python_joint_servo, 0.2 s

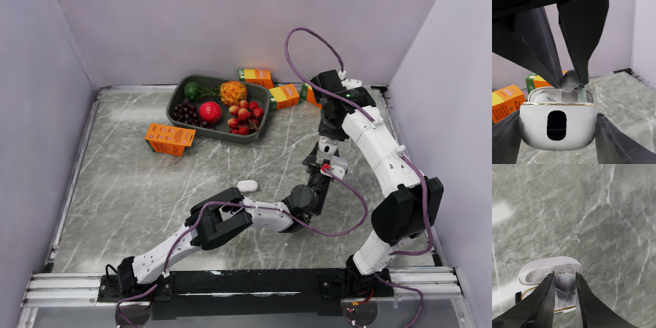R joints 18 96 97 -67 29 34, 362 -253 229, 51 -35 -79, -42 -90 13, 18. L joints -71 145 99 77 -45 30, 333 -233 200, 87 -34 36, -32 -94 -11, 54. Camera -191 15 961, 53 -2 -85, -2 -100 1
right.servo_j([0.307, 1.670, 1.699, -1.177, 0.515, 0.598])
right.gripper.move(0.018)
left.servo_j([-1.236, 2.532, 1.725, 1.340, -0.777, 0.525])
left.gripper.move(0.054)

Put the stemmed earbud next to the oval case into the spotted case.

right.servo_j([0.308, 1.652, 1.697, -1.166, 0.517, 0.599])
right.gripper.move(0.011)
left.gripper.move(0.013)
